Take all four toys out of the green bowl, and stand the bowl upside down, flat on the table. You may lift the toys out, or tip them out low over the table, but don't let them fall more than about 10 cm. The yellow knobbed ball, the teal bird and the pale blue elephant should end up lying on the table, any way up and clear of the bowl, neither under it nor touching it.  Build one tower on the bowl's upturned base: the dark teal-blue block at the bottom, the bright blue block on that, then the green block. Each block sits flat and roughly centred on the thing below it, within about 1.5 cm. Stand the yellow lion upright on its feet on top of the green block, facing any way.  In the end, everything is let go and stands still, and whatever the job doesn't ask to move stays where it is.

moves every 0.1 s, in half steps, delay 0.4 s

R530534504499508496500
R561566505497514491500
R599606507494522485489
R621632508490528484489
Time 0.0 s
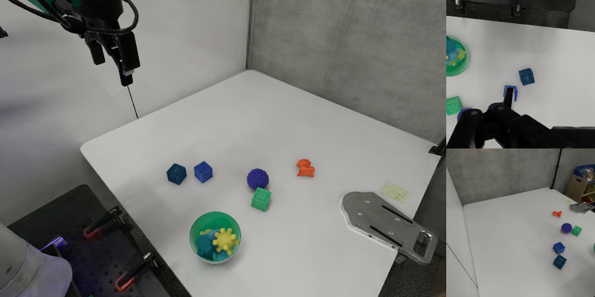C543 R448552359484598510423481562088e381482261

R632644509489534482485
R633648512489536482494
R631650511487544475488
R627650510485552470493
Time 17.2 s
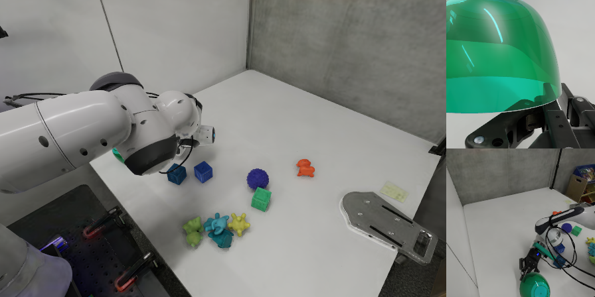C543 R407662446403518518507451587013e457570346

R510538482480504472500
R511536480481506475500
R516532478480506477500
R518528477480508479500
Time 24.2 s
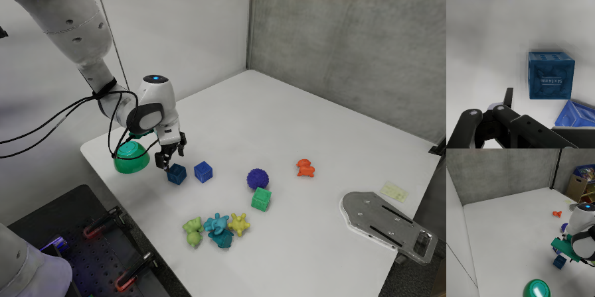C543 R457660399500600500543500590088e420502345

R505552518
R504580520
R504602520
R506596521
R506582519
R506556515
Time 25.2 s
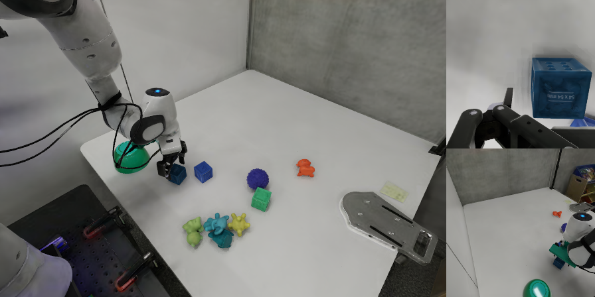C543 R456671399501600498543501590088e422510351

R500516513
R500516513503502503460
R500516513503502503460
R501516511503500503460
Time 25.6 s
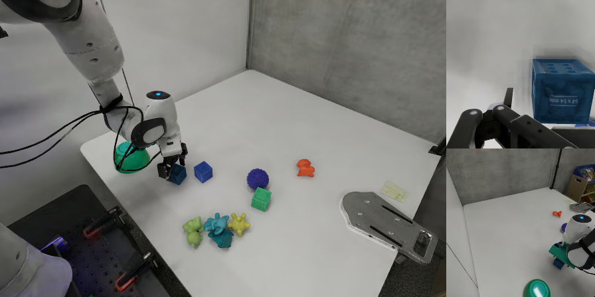C543 R456673399501600498543501590088e423511352

R504514508501498503460
R503510505502498501460
R501506503500498500460
R501504503500498500460
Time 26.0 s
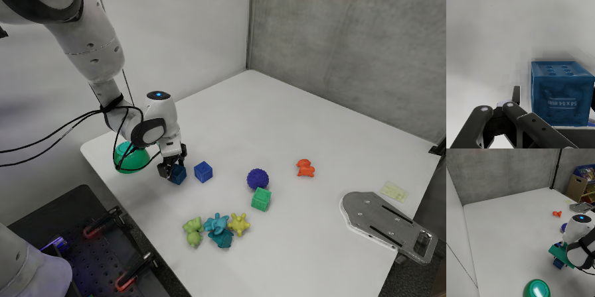C543 R456673399500600499545501590070e423512352

R501504503500498500460
R501504503500498500460
R501504503
R501504503
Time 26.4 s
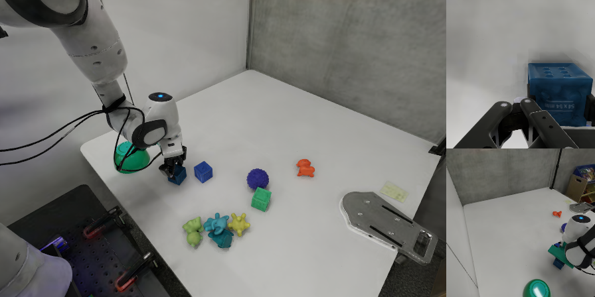C543 R456674400499600500544500590048e424512352

R501504503
R501504503
R501504503
R501504503
R501504503
R501504503
R501504503
R501504503
R502504501
R501504503
R501472503
R501440503
R467410517500490500490
R432384526498482499490
R383382535496472501490
R348388539496466501490
R332402538494466498490
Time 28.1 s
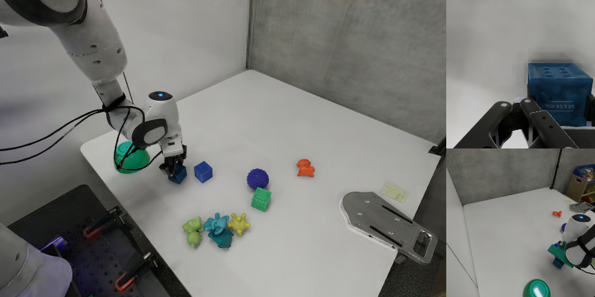C543 R457672401499600501544499590048e423511352

R335412534494466498490
R343418530492466498490
R350420533492466498490
R364432535495468496490
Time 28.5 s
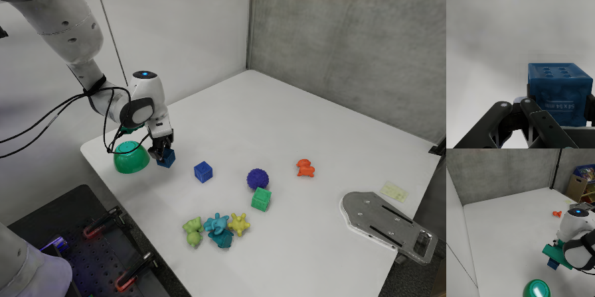C543 R442659412499600503531498595048e414503348

R374444539495470496490
R417484521495480496490
R456518507495488496490
R490536492493496496490
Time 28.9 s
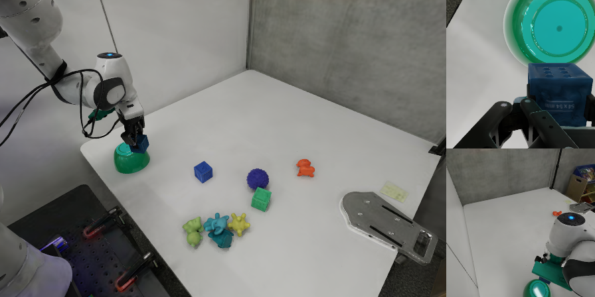C543 R416650420498600502512498599048e402498345

R508544490494500494490
R509532497497500495490
R508516501
R506502502
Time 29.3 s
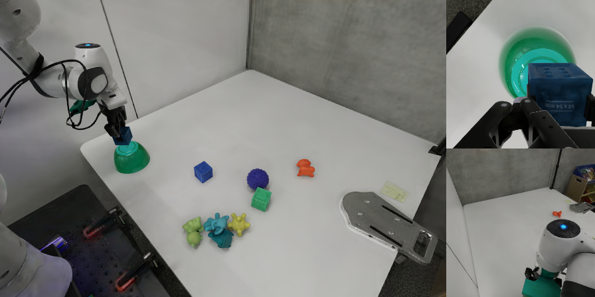C543 R402647425497600502501498600048e397498344

R504494501
R503492499
R503492497
R503492497
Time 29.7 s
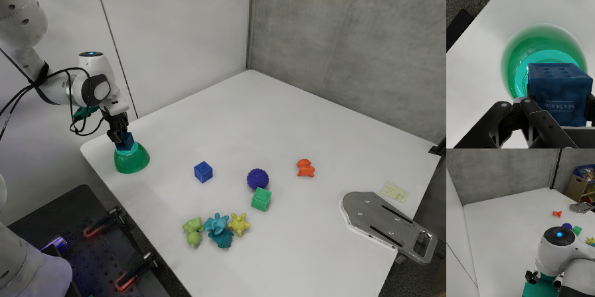C543 R402653424498600500500500600048e396501347

R503494497
R501494496
R501494496
R501494496
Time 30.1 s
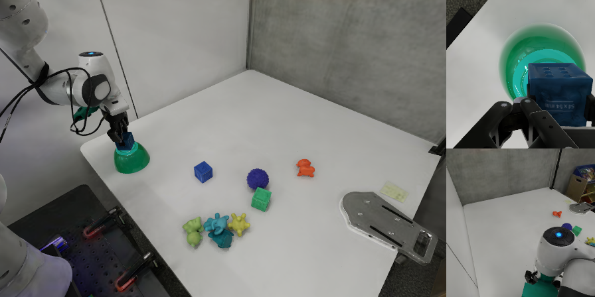C543 R402653425499600500500500600048e396501347

R501494496
R500494494
R500496494
R498498493
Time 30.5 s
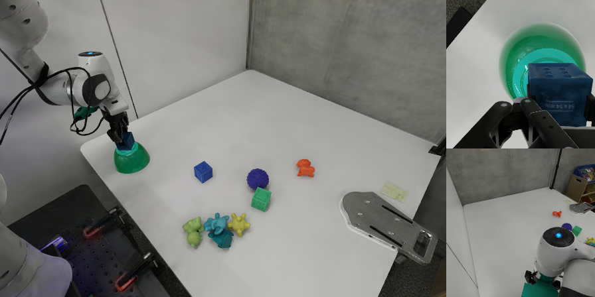C543 R403652425499600500500500600048e396501347

R499500491
R499500491
R498500493
hold
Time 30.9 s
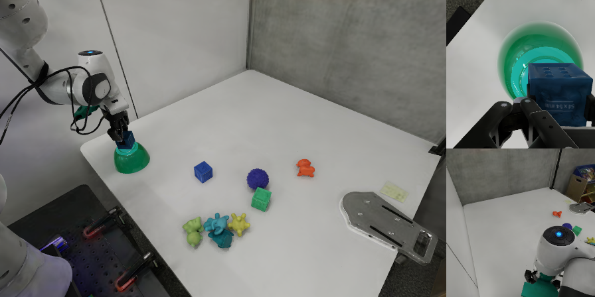C543 R403652425500600501501499600048e396501347

hold
hold
hold
hold
hold
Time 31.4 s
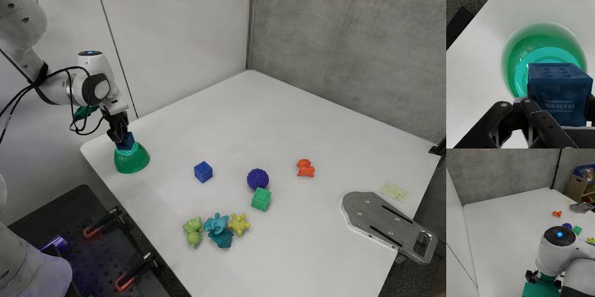C543 R403652424499600500501500600048e396501347

R501508504
R500516506
R500516506500500500540
R500516506500500500540
R500516506500500500540
R500516506500500500532
R500516506500500500523
R499512508500500500513
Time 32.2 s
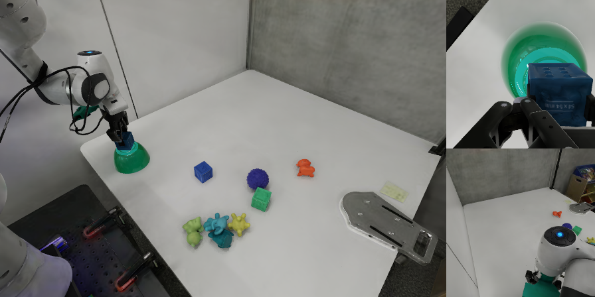C543 R403652424500600500500500600052e396501347

R498478512
R498444512
R530422499502492501500
R563410481500484500500
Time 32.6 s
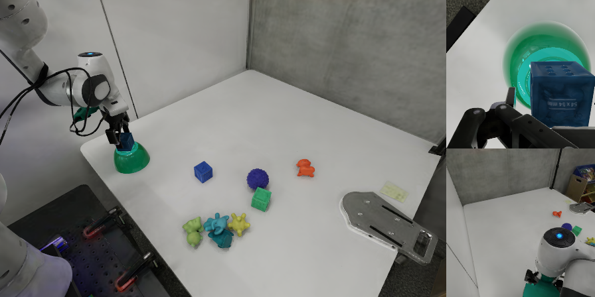C543 R403653423500600499500501600085e396501347

R610434460497470501500
R643464442497462501500
R664492430497456501500
R667510426497454501500
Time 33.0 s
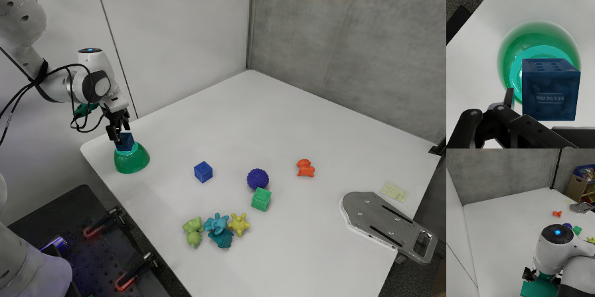C543 R404649426500600500499500600088e397500346

R658516434499452502500
R650518442501450503500
R647520449503450503500
R648524452503450503500
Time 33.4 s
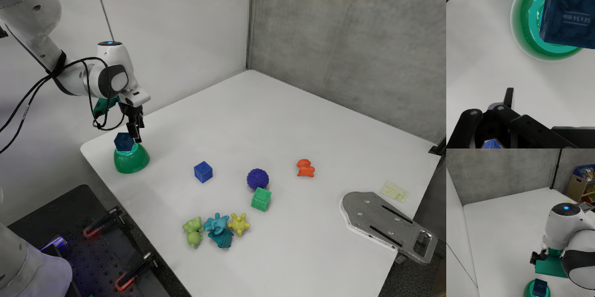C543 R425645421501600499483501599088e405496343

R652526455504450501500
R654528460504450501500
R645536470504452501500
R636544475504456501500
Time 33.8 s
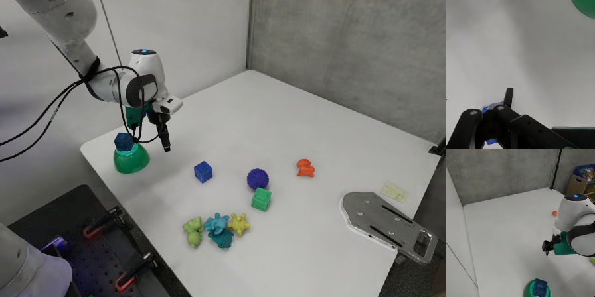C543 R450648411500600498462502592088e418497341

R590552489504468501500
R547558503504478501500
R514544515504486501500
R498526518504490501500
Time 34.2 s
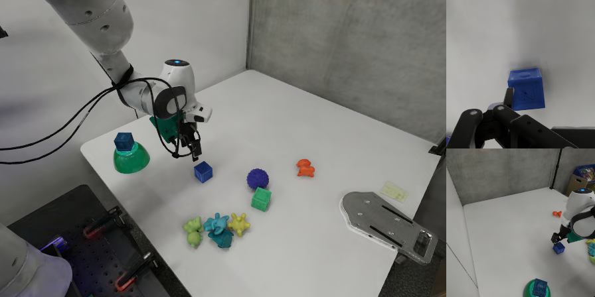C543 R474652403500600498442502581088e430501340

R496508518504494499500
R502496513504494499500
R506494508504496499500
R504494506
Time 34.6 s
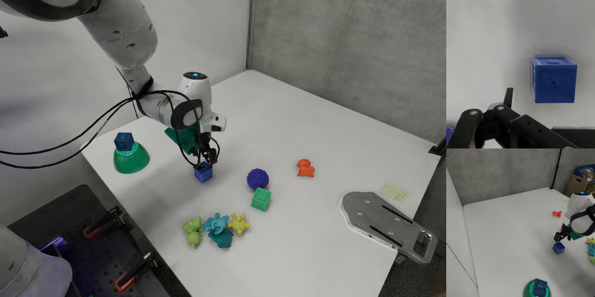C543 R482659401499600498435501576088e438506341

R503496503
R502496501
hold
hold
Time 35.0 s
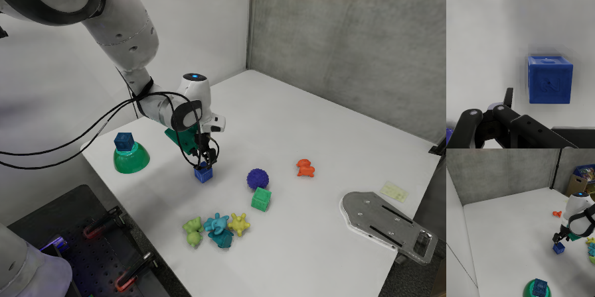C543 R482660402499600498434501575088e438508342

hold
hold
R496498499
hold
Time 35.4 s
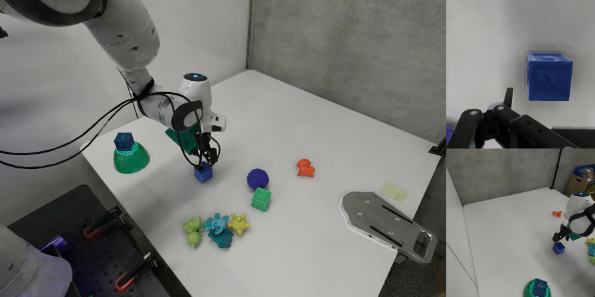C543 R483660403499600500433500574088e439508341

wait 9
R504524506
R506550513
R508578513
R508602515
R509594518
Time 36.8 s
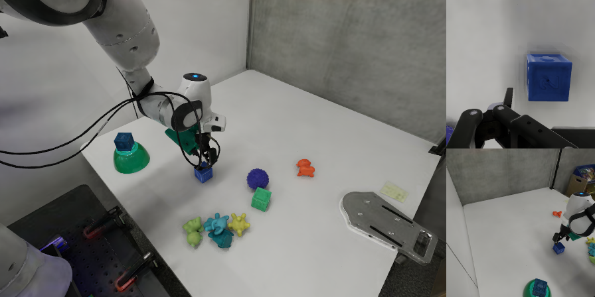C543 R482660403499600500433500574088e439508341

R511578518
R508552515
R505532510
R505520510
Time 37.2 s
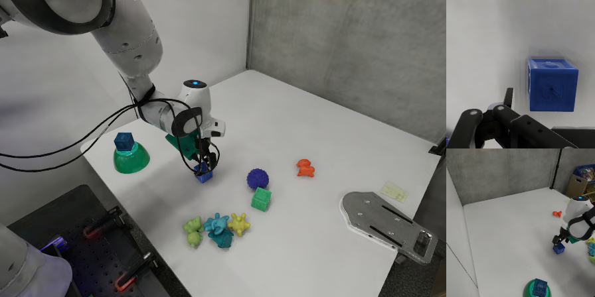C543 R482666402499600499433500574088e440511343

R505516510
R505514510
R505514510
R505514510500500500460
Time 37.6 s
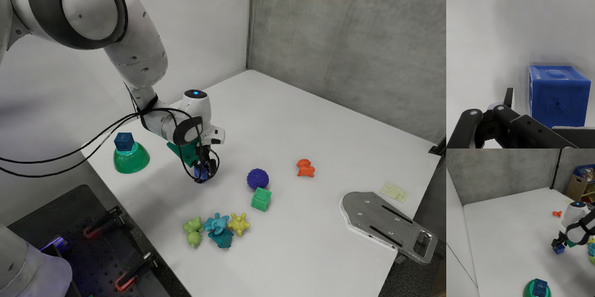C543 R482673402499600499433500574088e442516346

R503514509500500500460
R502510507500500500460
R501506504500500500460
R501502503500500500460
R500498500501500498460
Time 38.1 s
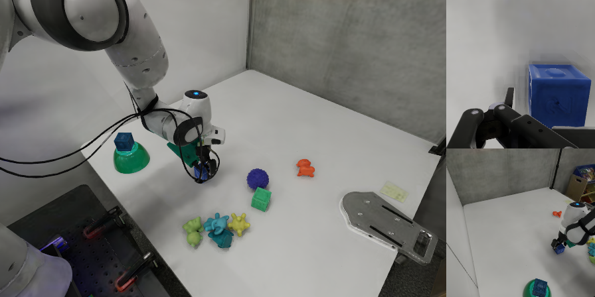C543 R482673402499600500433500574081e442517346

R500498500500500500460
R500498500500500500460
R500498500500500500460
hold
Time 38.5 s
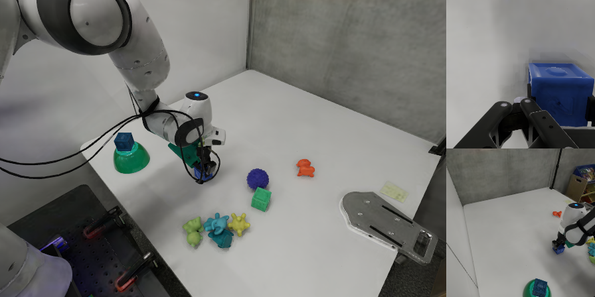C543 R482675403499600500433500574048e443519347

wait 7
R500464500
R498432499
R466394508500490500490
R432366509498480499490
R381356509496466501490
R348356507495458503490
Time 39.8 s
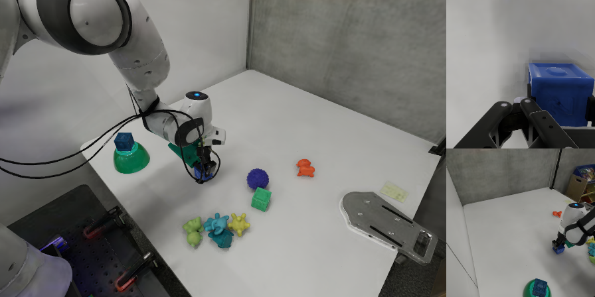C543 R483674403500600500433500574048e442517347

R331364503493452502490
R330370497494450500490
R336376494494448500490
R342378493496448501490
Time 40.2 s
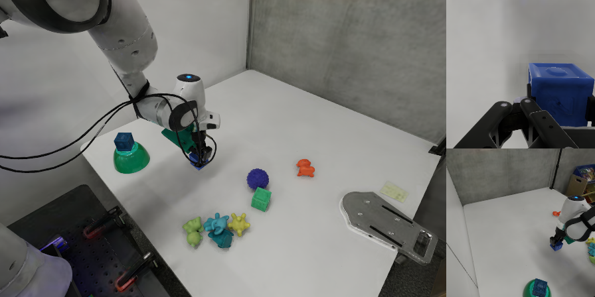C543 R475660410501600502426499567048e436509344

R342390494496448501490
R343400497496448499490
R338426500494446498490
R333446502494446498490
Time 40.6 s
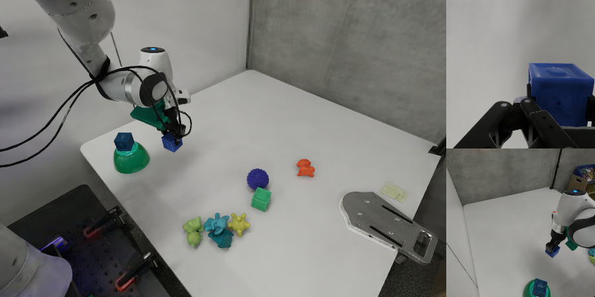C543 R450644417500600501412499547048e424497339

R343478503494450498490
R355500505495454496490
R410526500495468496490
R454548498497480497490
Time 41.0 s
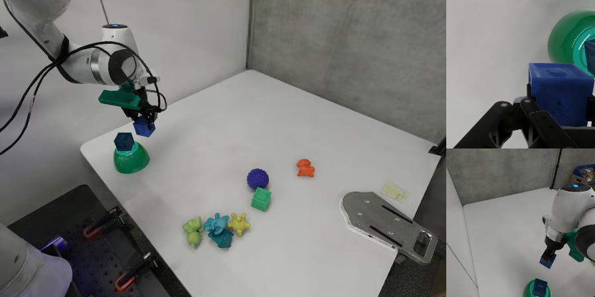C543 R428632422499600502404499527048e416490333

R492554498496490499490
R509552499
R513534500
R510516501
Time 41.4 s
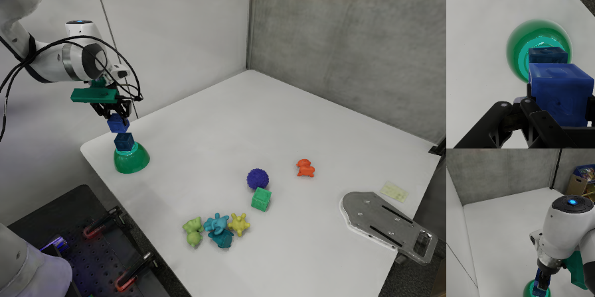C543 R402632424500600501400499502048e409490335

R508500501
R508494501
R507492498
R506494496
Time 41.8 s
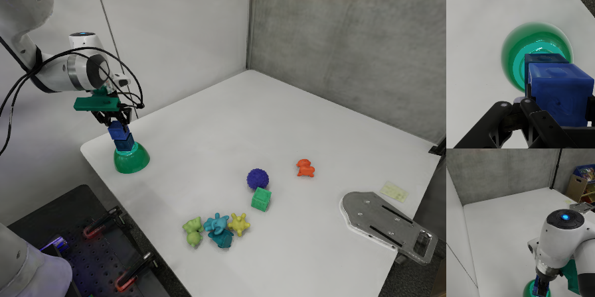C543 R402639424499600499400499500048e410494339

R504496495
R502496494
R500494494
R500494494
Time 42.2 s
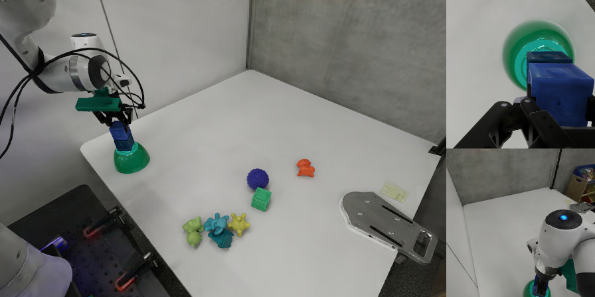C543 R402640424499600500400499500048e410494340

R500496494
R498498493
R499498491
R499500491
R500500494
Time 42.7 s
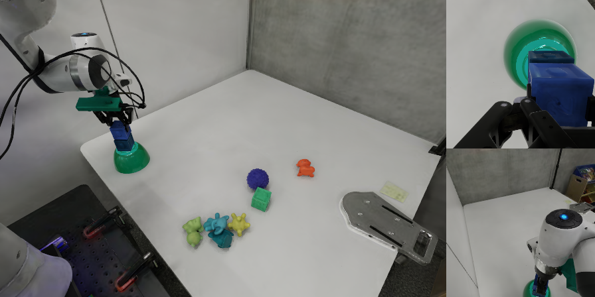C543 R403639425500600500400500500048e410494340

hold
hold
hold
hold
